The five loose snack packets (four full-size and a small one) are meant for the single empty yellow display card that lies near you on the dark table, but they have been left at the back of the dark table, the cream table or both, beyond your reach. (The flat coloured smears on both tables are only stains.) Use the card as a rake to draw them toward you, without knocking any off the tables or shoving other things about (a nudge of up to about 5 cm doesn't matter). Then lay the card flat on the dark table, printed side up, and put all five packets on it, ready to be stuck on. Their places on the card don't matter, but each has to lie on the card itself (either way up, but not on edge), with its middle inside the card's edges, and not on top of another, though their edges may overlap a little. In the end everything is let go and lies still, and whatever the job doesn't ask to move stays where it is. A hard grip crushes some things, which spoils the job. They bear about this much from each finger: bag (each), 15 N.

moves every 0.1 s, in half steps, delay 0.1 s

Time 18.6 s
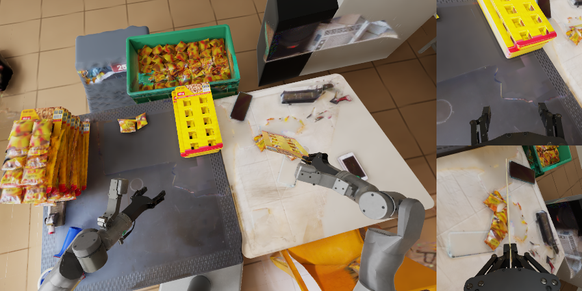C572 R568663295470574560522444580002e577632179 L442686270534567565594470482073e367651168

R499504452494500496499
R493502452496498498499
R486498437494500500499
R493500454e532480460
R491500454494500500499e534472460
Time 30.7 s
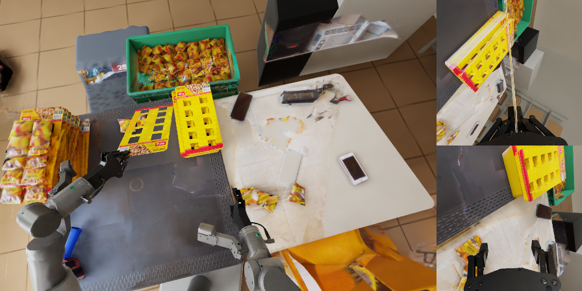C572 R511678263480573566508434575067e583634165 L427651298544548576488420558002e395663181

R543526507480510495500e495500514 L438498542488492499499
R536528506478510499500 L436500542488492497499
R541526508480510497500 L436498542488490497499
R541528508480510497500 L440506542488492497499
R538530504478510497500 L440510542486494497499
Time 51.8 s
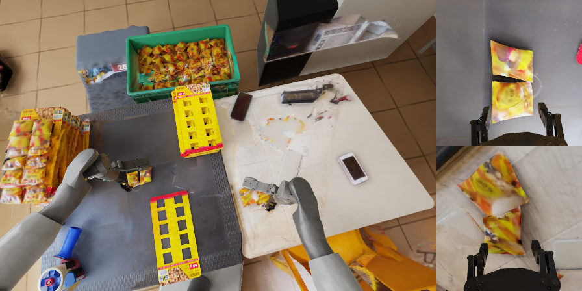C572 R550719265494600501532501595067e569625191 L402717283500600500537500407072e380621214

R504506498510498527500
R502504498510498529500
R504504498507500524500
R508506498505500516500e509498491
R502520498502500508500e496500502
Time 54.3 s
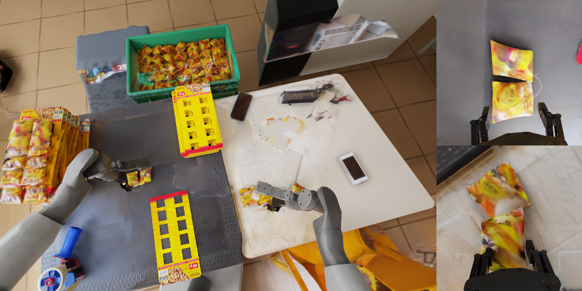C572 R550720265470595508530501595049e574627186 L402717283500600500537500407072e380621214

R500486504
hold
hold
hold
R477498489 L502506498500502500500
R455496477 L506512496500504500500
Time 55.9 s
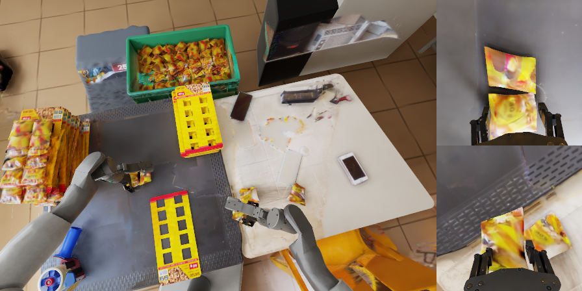C572 R523715251470595509530500595049e580629178 L403725283500600500536500407071e383625214

R430500462 L502502498500500498493
R450500473 L500502498500500500493
R450500473 L500502496500500500493e498490504
R442500469 L500500498500500500493e500490504
R426500462e480532495 L496498500500500502493
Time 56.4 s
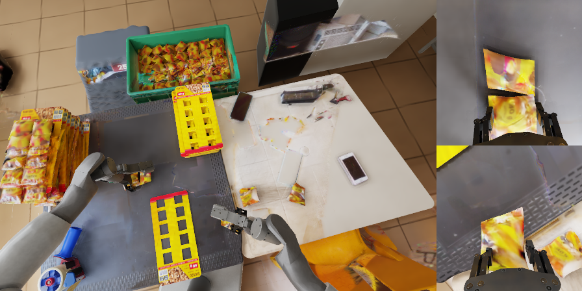C572 R511715244470595510531500595049e578632177 L403725282501600500536500407061e383624214

R450500475e484526495 L500500500500500500493
R450502473 L500502498500500500495
R442502469 L500502498500500500495
R425500460 L500500500500500500506
R450500473
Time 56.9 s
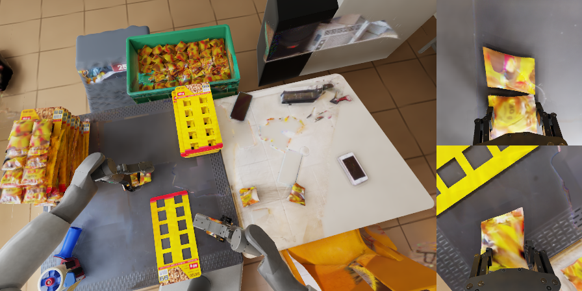C572 R497715236470595509530500595049e574638176 L403725282501600500536500407060e383624214

R452500475
R444500471
R427498460
R450500473
R450500473
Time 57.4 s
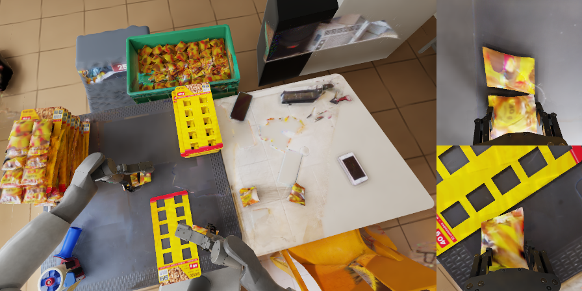C572 R483715229470595509530500595049e568643177 L403725282501600500536500407061e383624214

R442502471
R427500460
R452500473
R454500473
R447496477
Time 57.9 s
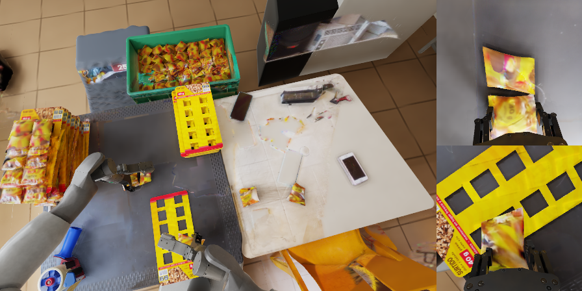C572 R470715222469595508530502595049e561646179 L403725282501600500536500407061e383624214

R436498470
R457498483
R457500481
R444500475
R438500468 Le502490506
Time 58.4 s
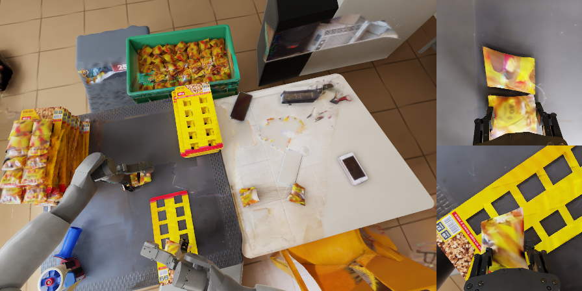C572 R457715215470595509531501595049e554642188 L403725282501600500536500407061e383624214

R448514475 Le502490506
R455530477
R473538480e475496514 L502484500
R489538491e489480523 L504470498
R504522508504500498514 L500460502
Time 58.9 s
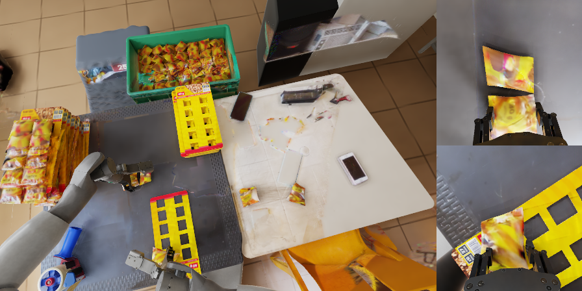C572 R447721209469595508530502595049e545644191 L403723282500600500535500407061e382622215

R500506504502500500512 L500460502
R496500498500500500507e497478520 L500476500
Re497478520 L500492498
R500498508
R500486504
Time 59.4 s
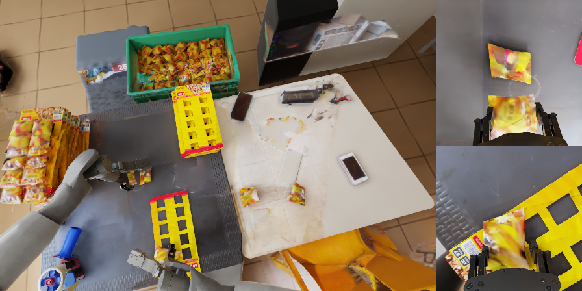C572 R447722209470595509530501595061e545640194 L403717283501600501535500406061e380619214

R500478496
R498476500
R500482500e502462528
R500484500e500454534
R505484510
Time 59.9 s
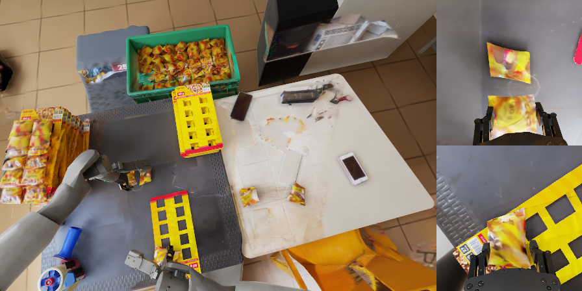C572 R447718209469595508531502595061e545638196 L403717282501600500535500406061e380618214

R500486504
R500486500
R502486502e498458526
R502490502e496452530
R504496508
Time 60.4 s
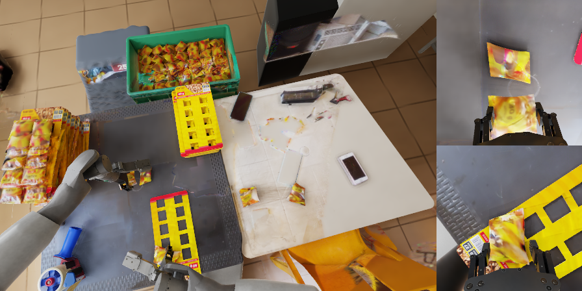C572 R447715209469595508530502595061e545633200 L403717282501600500536500407061e380618214

Le502492504
Le502492504
hold
hold
hold
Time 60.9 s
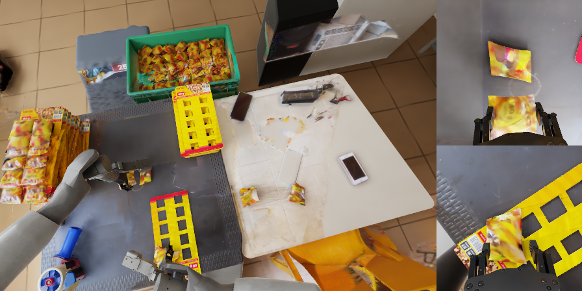C572 R447714210469595509530500595061e545630201 L402717282500600500536500407061e380617215

hold
hold
hold
hold
hold
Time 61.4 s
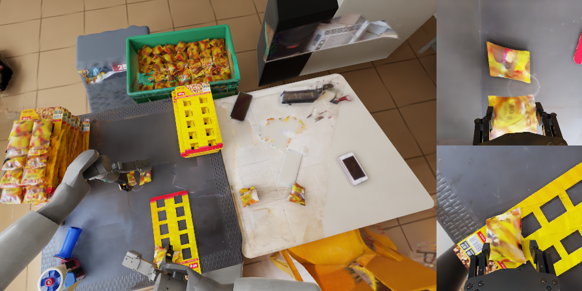C572 R447714210470595509530500595061e545629201 L403717282500600500536500407061e380617215

R523500511500508500511
R545500523500514500511
R564502532498520500507
R568502530498522500500e553480489
R570502532500522500500e551478489
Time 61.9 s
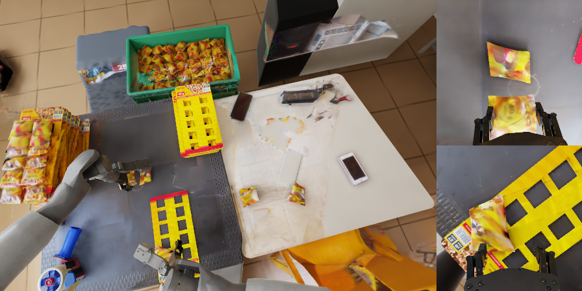C572 R456714214470595512540501592071e552628199 L403717282501600500536500407061e380617215

R547500523502514498500
R545500521500514498500 L512498495
R556500527498518500500 L525498490
R572502536500524498500 L531498486
R545500523500516500500 L521498491
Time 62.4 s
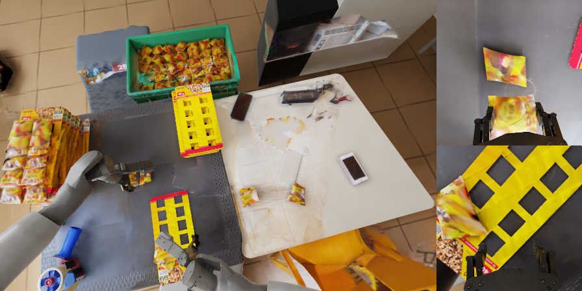C572 R470715221474595516554501584071e562625196 L406717281500600500536500407061e380617215

R543500519500514500500 L531498484
R558500527500518500500 L549498475
R570502534500522500500 L560498470
R545502521498514500500 L539500480
R545500519498516498500 L541500480
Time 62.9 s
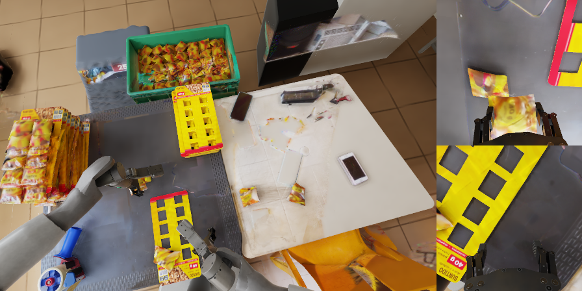C572 R483715227476595520566501575071e571623191 L416716277500600500536500407061e380618215

R558500529500520498500 L551500475
R570500536500522500500 L564500468
R547500521500514500500 L541502480
R549500523500516498500 L541502480
R558500527500520500500 L551500475
